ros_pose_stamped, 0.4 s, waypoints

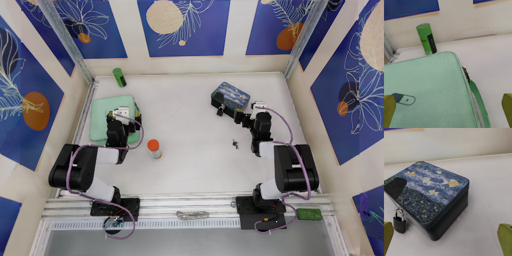R 398 -293 133, 95 4 -32, 0 -99 -12, 93. L 394 285 140, 97 7 -22, 3 -99 -14, 93. Camera -186 -37 961, 52 1 -86, -1 -100 -2
right_pose: {position: {x: 0.3979, y: -0.2935, z: 0.1332}, orientation: {x: -0.813, y: 0.034, z: -0.579, w: 0.051}}
right_gripper: {position: 0.0930}
left_pose: {position: {x: 0.3944, y: 0.2849, z: 0.1399}, orientation: {x: -0.780, y: 0.031, z: -0.621, w: 0.068}}
left_gripper: {position: 0.0930}

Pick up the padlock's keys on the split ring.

right_pose: {position: {x: 0.3803, y: -0.2842, z: 0.1168}, orientation: {x: -0.868, y: 0.031, z: -0.494, w: 0.044}}
right_gripper: {position: 0.0675}
